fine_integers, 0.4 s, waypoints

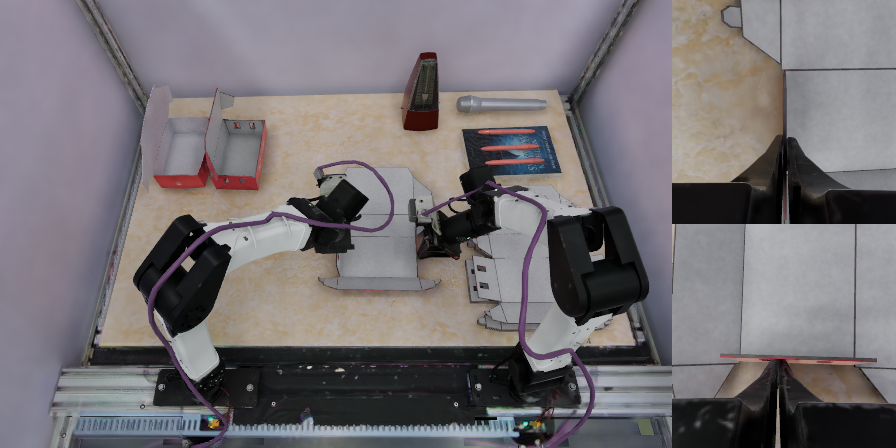R 271 -130 50, -5 79 -61, 100 0 -8, 0. L 294 51 55, 49 -9 -87, -3 -100 9, 2. Camera -165 19 969, 49 3 -87, 0 -100 -4
27145,-13003,5032,-16884,-16277,-7457,0,29365,5055,5495,29478,-55,7766,216

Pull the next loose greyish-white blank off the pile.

28522,-12749,5950,-16907,-16750,-8207,0,29286,5310,5401,29893,70,7894,0
